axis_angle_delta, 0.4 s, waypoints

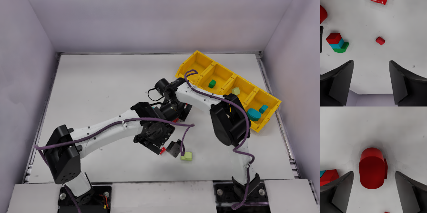R 342 -61 34, 27 -19 -94, -51 -86 3, 69. L 207 49 134, 13 -13 -98, -81 56 -18, 61. Camera -149 25 952, 51 -2 -86, -2 -100 1

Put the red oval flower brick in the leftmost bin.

right position: 0.7 -0.3 -1.0; rotation: 0.25 -0.63 0.74 0.6; gripper: 1.5
left position: -0.3 -0.3 0.2; rotation: -0.89 0.19 -0.40 1.3; gripper: 6.0
